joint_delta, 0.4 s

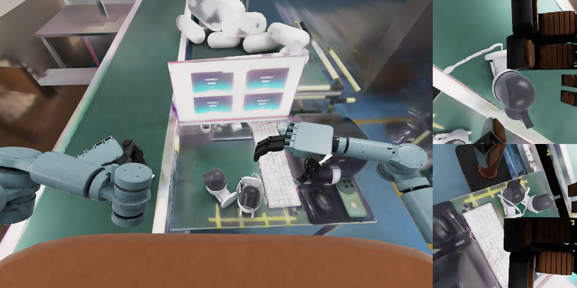R joints 125 -84 78 65 -94 63 -75, 392 -197 270, -17 -2 -99, -72 -69 14, 123, tips -78 -50 122, -114 -187 106, -91 -203 100, -14 -81 60, 5 -91 52. L joints -137 -86 -164 -99 -166 -139 57, 410 294 256, -1 -23 -97, 46 86 -21, 108, tips -78 60 116, -102 181 108, -77 193 105, -12 82 61, 8 91 52. Torso joints 219. Base. Camera 62 3 803, 62 2 -79, 1 -100 -1

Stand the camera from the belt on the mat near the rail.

R500500500500500500500499t500499500i500500500m500500500l500500500 L551507494516577517527499t500500500i500500500m500500500r500500500l500500500 B500500500
